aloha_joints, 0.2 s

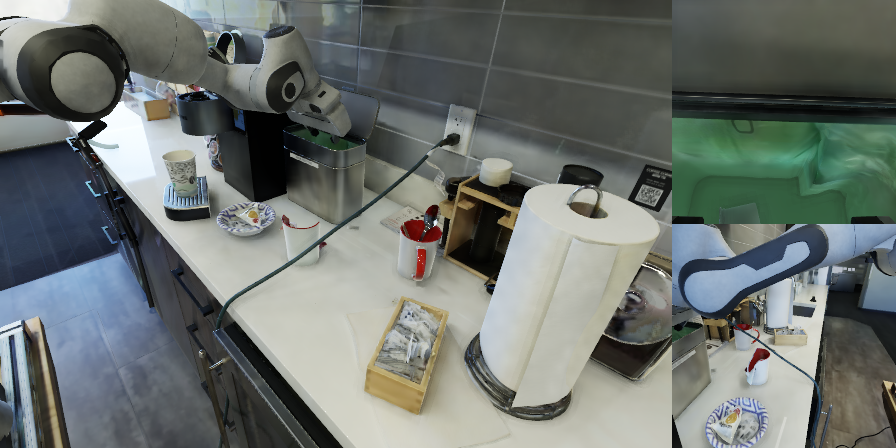R joints 8 47 4 -67 -9 142 55, 833 152 222, 47 4 -88, 9 -100 0, 62. Camera 226 -581 542, 57 63 -53, 75 -66 2
[0.138, 0.825, 0.070, -1.177, -0.150, 2.486, 0.961, 0.79]

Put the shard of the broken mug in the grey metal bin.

[0.105, 0.686, 0.110, -1.330, -0.147, 2.490, 0.856, 0.60]
